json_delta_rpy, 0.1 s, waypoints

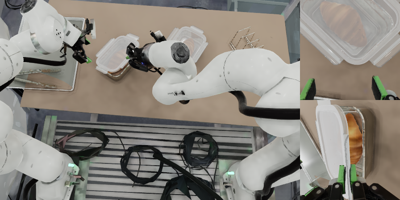R 437 108 114, 36 54 -76, -43 -63 -65, 6. L 460 287 103, 7 -38 -92, -98 -19 0, 80. Camera -149 10 1114, 37 1 -93, 5 -100 1

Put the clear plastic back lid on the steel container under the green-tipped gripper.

{"right": {"position": {"x": -2.1, "y": -3.5, "z": -18.3}, "rotation": {"roll": -0.2, "pitch": -0.1, "yaw": -0.3}, "grip": 0.00}, "left": {"position": {"x": -7.6, "y": -13.9, "z": -2.3}, "rotation": {"roll": -4.5, "pitch": -0.8, "yaw": 0.1}}}
